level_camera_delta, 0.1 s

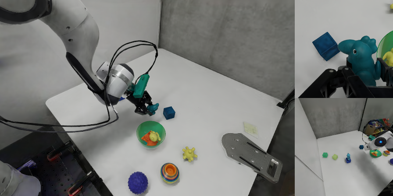R 38 614 550, 69 72 -8, -27 16 -95, 46. Camera 750, 2 69 72, 100 -2 0

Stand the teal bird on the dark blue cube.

R551491537492494469460
